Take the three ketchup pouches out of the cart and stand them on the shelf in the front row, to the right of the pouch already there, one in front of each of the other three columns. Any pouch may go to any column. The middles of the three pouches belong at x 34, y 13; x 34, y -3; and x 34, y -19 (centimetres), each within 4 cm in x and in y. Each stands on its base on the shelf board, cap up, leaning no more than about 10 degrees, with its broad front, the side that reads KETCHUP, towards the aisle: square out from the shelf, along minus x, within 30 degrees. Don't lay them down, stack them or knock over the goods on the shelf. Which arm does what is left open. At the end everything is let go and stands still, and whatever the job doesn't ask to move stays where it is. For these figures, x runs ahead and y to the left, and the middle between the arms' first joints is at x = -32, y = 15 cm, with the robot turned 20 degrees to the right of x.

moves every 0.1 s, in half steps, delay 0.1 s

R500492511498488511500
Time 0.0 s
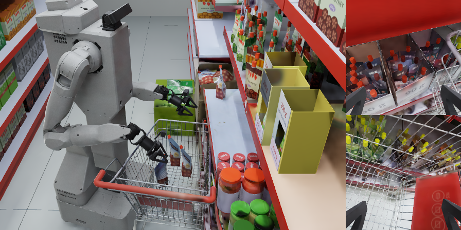C535 R495794578577559477502462408089e352790618 L534800693587538468466501406089e382786742

R497478522493474522500 L501496497
R499470522487460530500 L501496497
R499462515482454534500
R497468522483448542500e561488363
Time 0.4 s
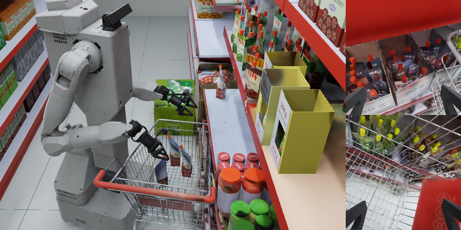C535 R494794583571569486520462410089e354789604 L534800693587538468466501406089e382786742

R500464523483446542500e577480360
R499464520484446544500e587466346
R498468518482444545500e594452335
R497468510480444545500e603440336
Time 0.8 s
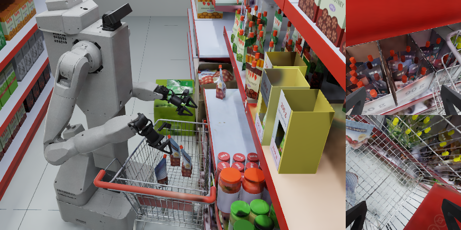C535 R494790590555583501554465423089e365786584 L534800693587538468466501406089e382786742

R498474511478444546500e610432346
R495476517480442550500e622424354
R495474517478438552500e636380324
R494474519478434557500e659330297
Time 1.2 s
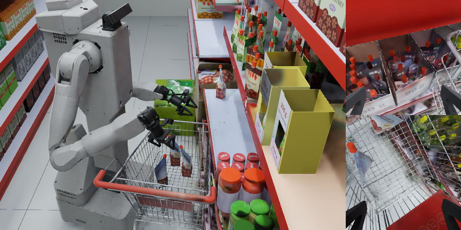C535 R494788594537593507577474442089e378779565 L534800693587538468466501406089e382786742

R488474521476426564500e682286286
R483476525474424569500e700260292
R480478526471420574500e719238305
R475480513472430570500e697256325
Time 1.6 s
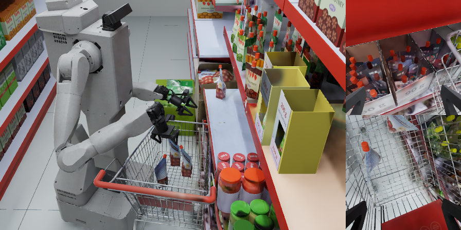C535 R496786601526596510588480458089e390771553 L534800693587538468466501406089e382786742

R471484497472438563500e673270342
R469486484472448559500e649288359
R466488472473456554500e628304376
R468488463474464547500e608322391
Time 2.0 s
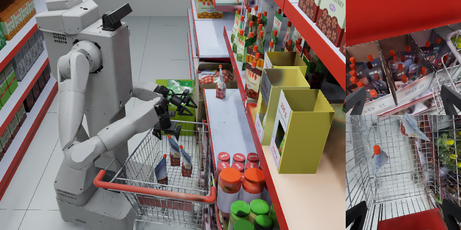C535 R497785606517598510595487472089e401762545 L534800693587538468466501406089e382786742

R469490456477470542500e587342405
R472488453479478535500e569364420
R477490453483482529500e553384434
R483488457485488522500e539408450
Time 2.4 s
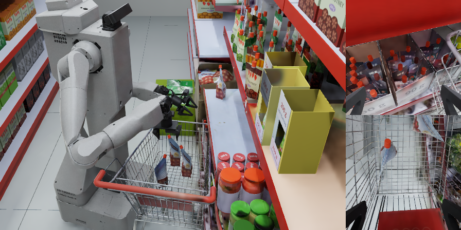C535 R495786606505600506598496482089e409752538 L534800693587538468466501406089e382786742

R488488462489492517500e527430463
R494486472493496509500e515454476
R502486482
R500492494
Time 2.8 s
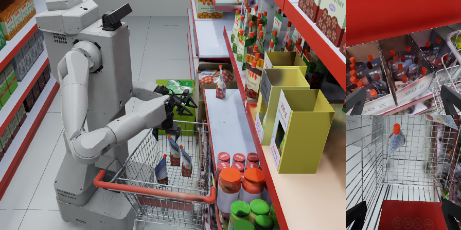C535 R494784602496600500599504486089e414742532 L534800693587538468466501406089e382786742

R494500500
R492500501
R494500500
R495502498
hold
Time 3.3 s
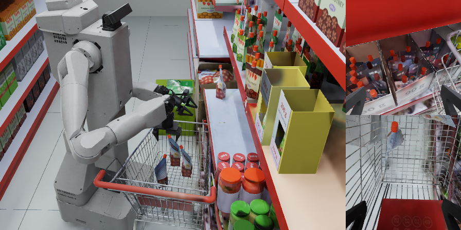C535 R494784601497600500599503486089e414741532 L534800693587538468466501406089e382786742

hold
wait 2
R501500502e503500501
R505502507503496501500e507498502
R510506511503492501500e516496503
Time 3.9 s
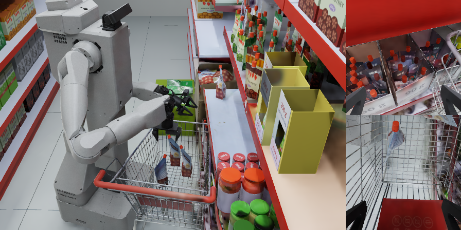C535 R493785601496600500599504487089e414741532 L534800693587538468466501406089e382786742

R517510517502488499500e523494505
R525510523503486497500e530492506
R529512532506484498500e537490508
R532516535506482498500e543488508
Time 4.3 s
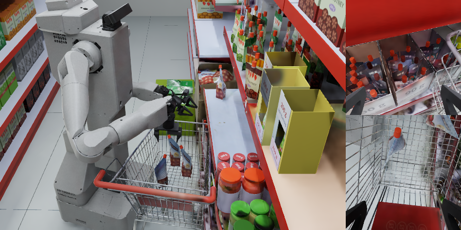C535 R495787605495600502600505496089e417740532 L534800693587538468466501406089e382786742

R536516536506480498500e548484510
R538516540508480497500e550480510
R538516542508478497500e553476511
R539516543508478497500e555474512
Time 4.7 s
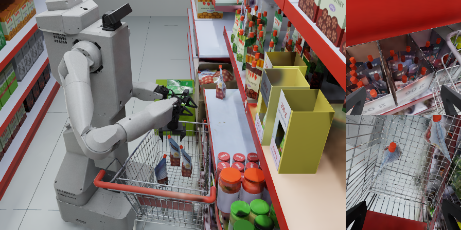C535 R500793612494600506599505510089e425737534 L534800693587538468466501406089e382786742

R540516545509480497500e555470512
R541516543509482495500e555466512
R539516539509482495500e553464513
R538514535509484497500e553462513
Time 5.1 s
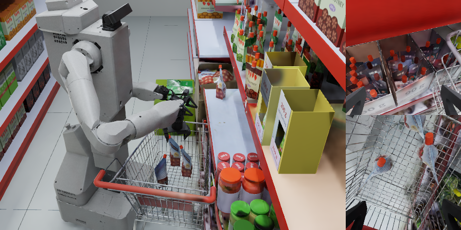C535 R506798621494599512597503525089e435731536 L534800693587538468466501406089e382786742

R537512533509486497500e552460513
R535510528509488497500e547458513
R534508524509490495500e545458512
R535506519507492495500e541460513
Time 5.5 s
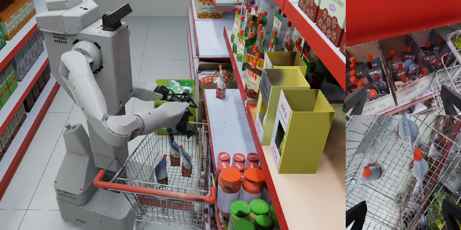C535 R511803627494598519594500534089e444724538 L534800693587538468466501406089e382786742

R533504514507494495500e536462512
R532504512507496495500e532464512
R526502508506496498500e527468511
R523500505e522474509
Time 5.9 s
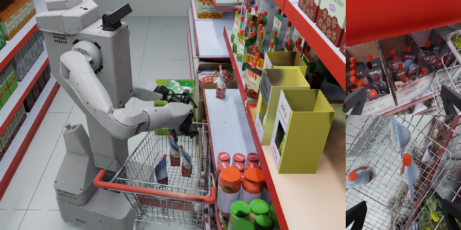C535 R515805629494597524593496538089e450717540 L534800693587538468466501406089e382786742

R518498504e517480507
R514498503501500497500e510488505
R508498504e505494502
R504500501
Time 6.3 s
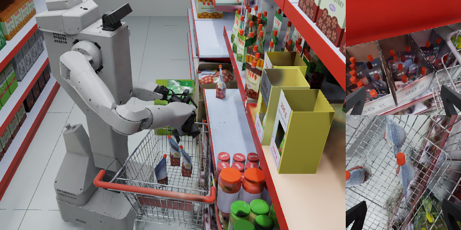C535 R518805630495597525592495538089e453714541 L534800693587538468466501406089e382786742

R503500501
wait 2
R503516501
R501534502
R499564503e486566514
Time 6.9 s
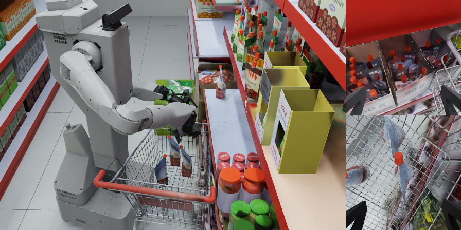C535 R519806630496597525592494538089e453716542 L534800693587538468466501406089e382786742

R491588505e480590520
R487610507e477600525
R481622507e481594530
R484600508499500504460
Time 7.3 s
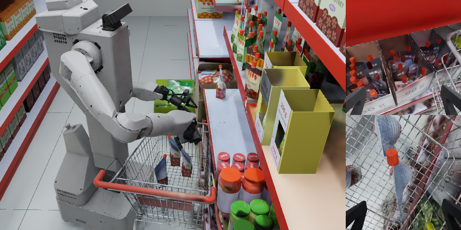C535 R521820630497597525592493538089e451727545 L534800693587538468466501406089e382786742

R488574508501500502460
R503546503502500499466e481554519
R510534503502498499487e478558521
R496530501501500502460
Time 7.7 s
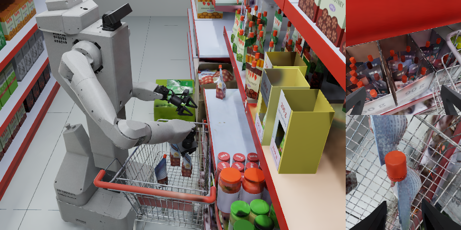C535 R521832631497597526592492538040e449738549 L534800693587538468466501406089e382786742

R477530502498500505461
R488510502499500503476
R494502500499500503492
R494502500501500502494
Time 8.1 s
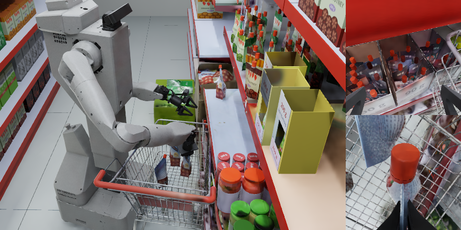C535 R520836631497597525592493538007e447742550 L534800693587538468466501406089e382786742

R494502500501500502495
R496500499499500503495
hold
hold
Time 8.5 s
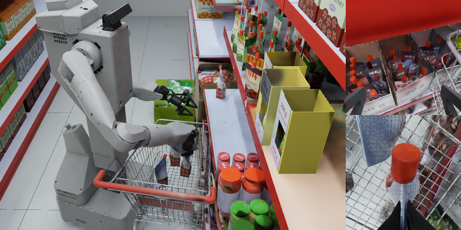C535 R520836631496597525592494538006e447742550 L534800693587538468466501406089e382786742

hold
hold
R502484499
R506468500
R513432502e488500491
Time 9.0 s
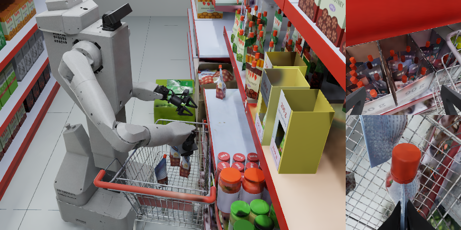C535 R519836631494597524592496538006e447742550 L534800693587538468466501406089e382786742

R529400504e491492486
R538370510508502493495
R531358510509502497495
R530344513512506498495
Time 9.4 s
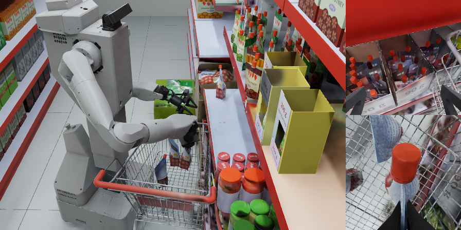C535 R520819632492596526593497538006e446739548 L534800693587538468466501406089e382786742

R538340512513512493495
R529344517514516491495
R519350523513516493495
R510354533510516492495
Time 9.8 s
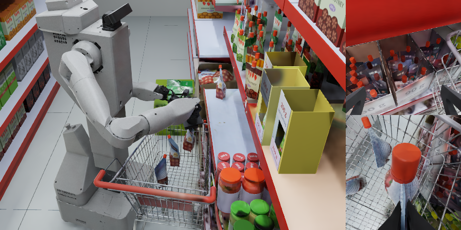C535 R525790635496594535596493528005e447731544 L534800693587538468466501406089e382786742

R509354537507518491495
R514350550504520488495
R520350555502520487495
R536356566496518484495
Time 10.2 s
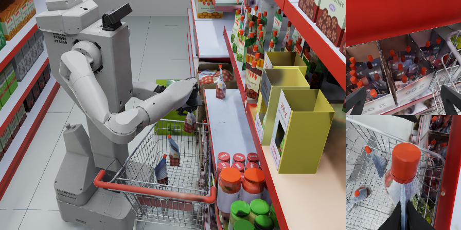C535 R525764642504592538599490513005e451723543 L534800693587538468466501406089e382786742

R547360572493518486495
R575382573488516485495e592410562
R596400572486514486495e595406576
R627432563485512488495
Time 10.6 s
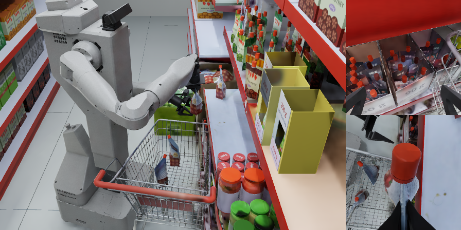C535 R533743655512594531599486502005e464711552 L534800693587538468466501406089e382786742

R648452564483510489495
R647484560486506490495e582446615
R642508558487502492495e572460619
R612526545491500493495e551486594
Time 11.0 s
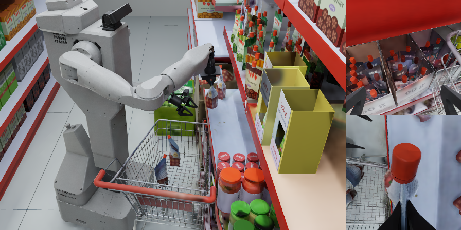C535 R555739663516596522599484498005e478702568 L534800693587538468466501406089e382786742

R581538530495500493495e532508567
R544534516
R518526504
R515516499
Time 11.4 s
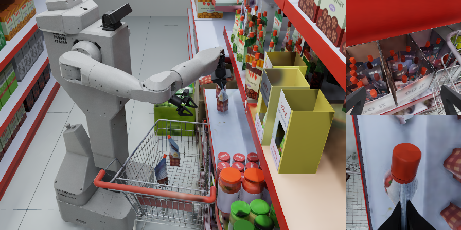C535 R568748668518597518598482498005e484702580 L534800693587538468466501406089e382786742

R515512501
R515502499
R513500500
R511498500
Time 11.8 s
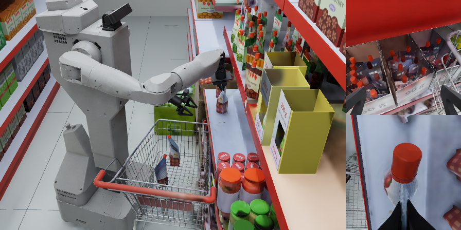C535 R568750668517597519599483498005e484704580 L534800693587538468466501406089e382786742

R511498500
R508498499
R506498500
R504500499
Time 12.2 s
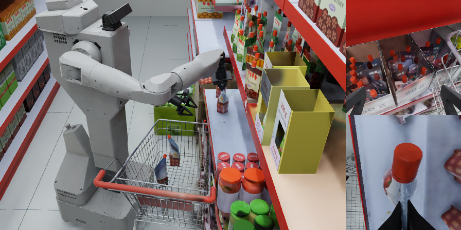C535 R569750669518596519598481499005e484704580 L534800693587538468466501406089e382786742

R503498497
hold
hold
R502498499500500500540
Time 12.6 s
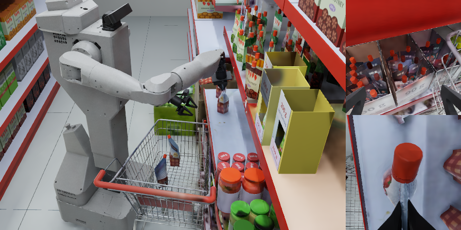C535 R569750669519596519598481499005e484704580 L534800693587538468466501406089e382786742

R500496500500500500540
R494496502501500504540
R492496503501500504540
R496484499501500502530
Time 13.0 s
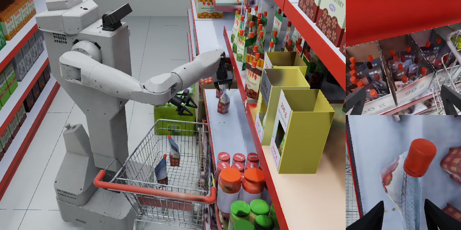C535 R571750668521596518598479498055e484704580 L534800693587538468466501406089e382786742

R496470499501500502515
R497444497
R497424497
R490424491
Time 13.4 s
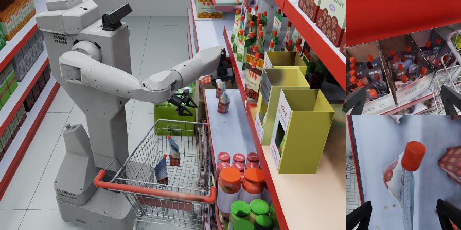C535 R570743668520596519598480498077e484700580 L534800693587538468466501406089e382786742

R482434485
R450460473504500501500e477470447
R427478462507500502500e462484422
R399494443510498503500
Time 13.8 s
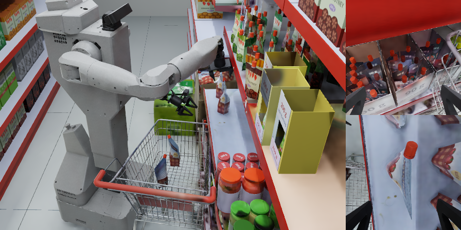C535 R564731666521595521598479499077e482694574 L534800693587538468466501406089e382786742

R387500434511498502500
R373504429516500503500e411536381
R360508429517498505500e397538380
R362508430516498503500e394532387
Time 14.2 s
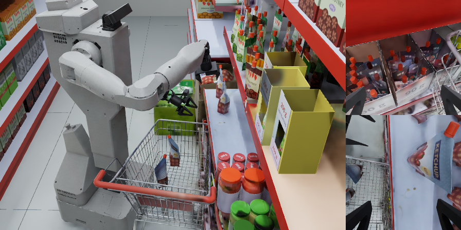C535 R548730657521594527598479499077e472696558 L534800693587538468466501406089e382786742

R367506431513498502500e392528394
R390504442510500503500e408516416
R414504454507500502500e426508437
R454506474
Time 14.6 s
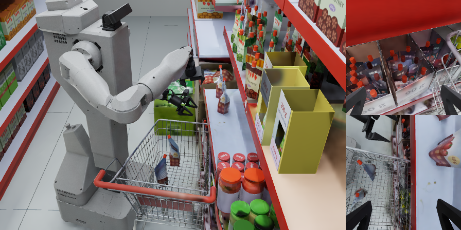C535 R526731647520592535598479499077e456700541 L534800693587538468466501406089e382786742

R487502492
R497500503
R497500503
R495502504
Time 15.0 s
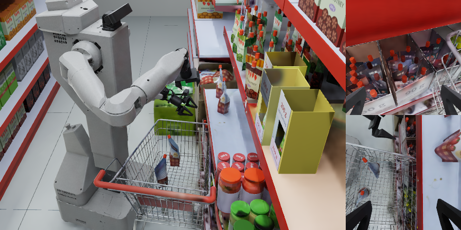C535 R522731644520591536598479498077e452701537 L534800693587538468466501406089e382786742

R495502504
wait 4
R501512502501498502500e501504502
R506542504499492503500e503512503
R510584509499484503500e505526509
R507630514499476504500e506540511
R497662516502470506500e505550513
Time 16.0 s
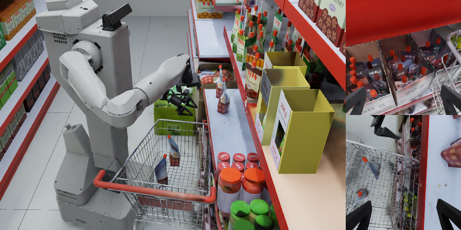C535 R523742646515592537598481507077e452704538 L534800693587538468466501406089e382786742

R483680519503466508500e504556516
R467690520505464509500e502560518
R451690522508464510500e500560519
R432682518510464511500e498558518
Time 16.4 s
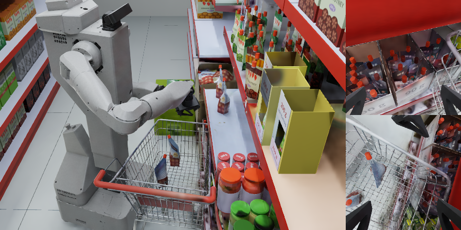C535 R520773649503591541595484527077e453713541 L534800693587538468466501406089e382786742

R424660514510466511500e497550516
R427632509510472509500e497542516
R441596508507480508500e498532511
R465554504506488504500e499518509
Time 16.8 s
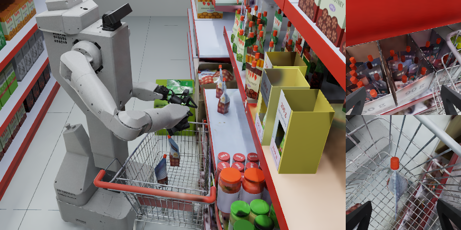C535 R503810652484587546586490550077e452724544 L534800693587538468466501406089e382786742

R492518503e501506504
R504500499
R506498498
R506498498
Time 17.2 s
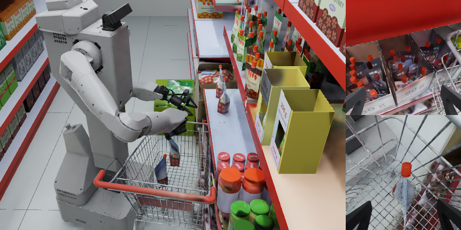C535 R500814652481586547584490553077e452726545 L534800693587538468466501406089e382786742

R504498499
R504498499
R504498499
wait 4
R501516502
R501532504
R502558506e481564519
R494580508499502503500e473586527
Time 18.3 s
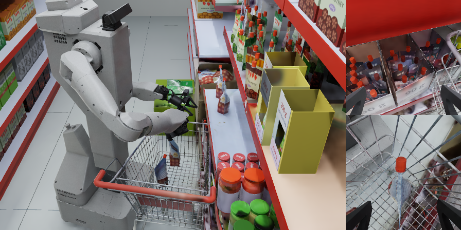C535 R503817652483587547584488553077e452728546 L534800693587538468466501406089e382786742

R487586511499502504463e470588528
R482584509500500506463
R484560510502500506477
R498540507e478550521
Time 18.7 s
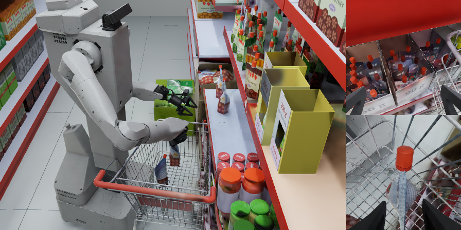C535 R502831653482587547585490552040e448741551 L534800693587538468466501406089e382786742

R508516506500500500463e479540514
R495512504500500500461
R482516502499500503476
R495506504502502499493
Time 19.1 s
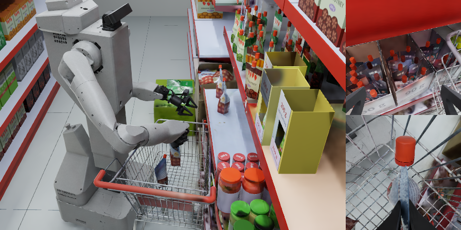C535 R503833653482587546584490552007e446746553 L534800693587538468466501406089e382786742

R493506505503500501495
R493506505501500502495
R495506504500500500495
R495506504
R495506504
R495506504
R495506504
R495506504
R495506504
R495506504
R495506504
R498490501
R501474497
R510440488e478504487
R517410481e475498479
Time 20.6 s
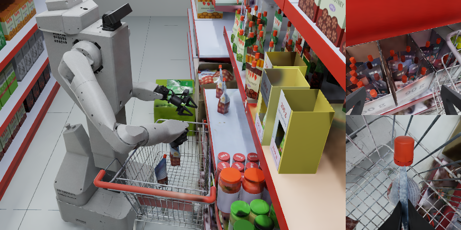C535 R502832653481587545584491553005e445745552 L534800693587538468466501406089e382786742

R528380477
R527366473503504501496
R532350471502510499496
R543344472502516493496
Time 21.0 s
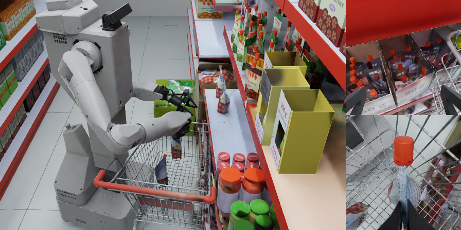C535 R506811648481587546586492551005e443741546 L534800693587538468466501406089e382786742

R540346471499522492496
R532350471500524494496
R530352472500526494496
R533350473500528494496
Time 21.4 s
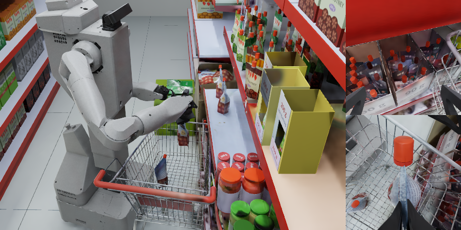C535 R514783643493588548593488536005e442730540 L534800693587538468466501406089e382786742

R539350473499528492496
R544352474499528492496
R558360473499528492496
R572364474500526494496
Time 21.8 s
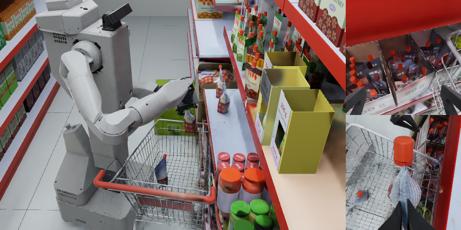C535 R522756637506588547598485516005e443720536 L534800693587538468466501406089e382786742

R593386475500522494496
R613402477497520492496
R629436486500514494496e567452540
R635460490501508496496
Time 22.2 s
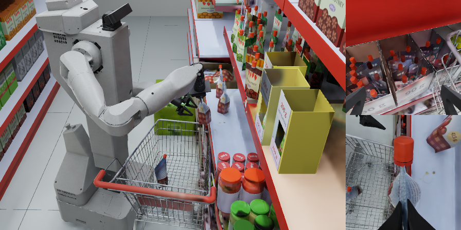C535 R540738631516589544598482501005e450711539 L534800693587538468466501406089e382786742

R630490494
R616510497
R579532501
R547542507
